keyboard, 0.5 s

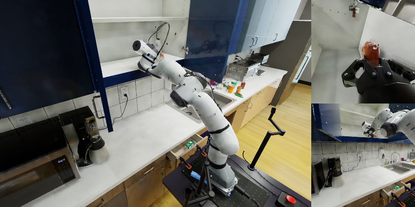R -7 300 1315, 34 37 86, -3 92 -38, 44. Camera 994, 0 52 86, 100 0 0

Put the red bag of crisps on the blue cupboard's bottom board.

-
